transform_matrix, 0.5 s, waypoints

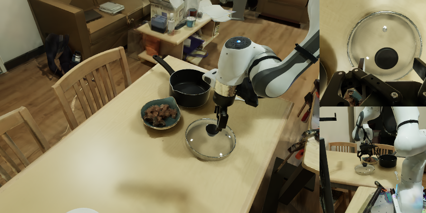R 471 366 121, 0 -2 -100, -42 91 -2, 88. Camera 359 1027 800, 35 -63 -69, -86 -50 2
matrix: -0.906 -0.423 -0.004 0.471 -0.423 0.906 -0.024 0.366 0.014 -0.020 -1.000 0.121; gripper: 0.088

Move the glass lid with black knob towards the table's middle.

matrix: -0.905 -0.424 0.004 0.481 -0.425 0.905 -0.006 0.373 -0.001 -0.007 -1.000 0.083
